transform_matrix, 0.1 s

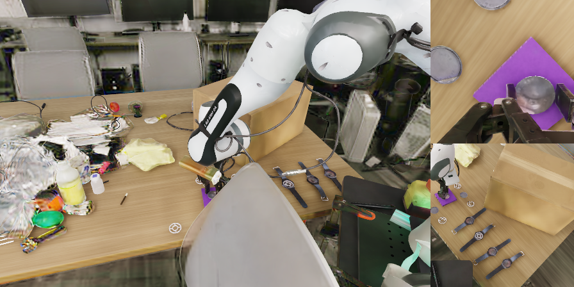R 600 -91 22, -3 2 -100, 98 -19 -3, 41. Camera 309 544 700, 35 -76 -55, -90 -43 3
matrix: 0.187 0.982 -0.027 0.600 0.982 -0.187 0.017 -0.091 0.012 -0.030 -0.999 0.022; gripper: 0.041

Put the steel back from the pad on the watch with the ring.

matrix: 0.121 0.992 -0.016 0.584 0.993 -0.121 0.007 -0.108 0.005 -0.017 -1.000 0.054; gripper: 0.001
